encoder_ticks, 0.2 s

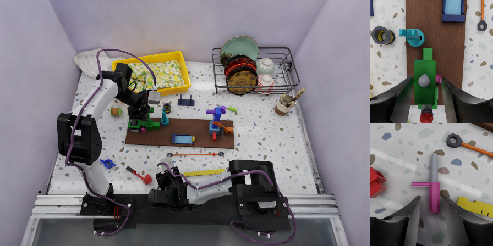R joints 91 109 56 -12 52 55, 112 68 20, 79 27 -56, 36 -93 6, 33. L joints -10 106 89 -65 38 79, 351 163 131, -1 -63 -77, -100 2 0, 42. Camera -159 8 966, 49 -1 -87, 0 -100 1
3080,3289,2689,1915,2641,2672,33,1935,3260,3065,1303,2484,2943,42

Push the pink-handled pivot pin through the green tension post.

3080,3289,2686,1910,2640,2674,33,1935,3262,3062,1305,2485,2943,42
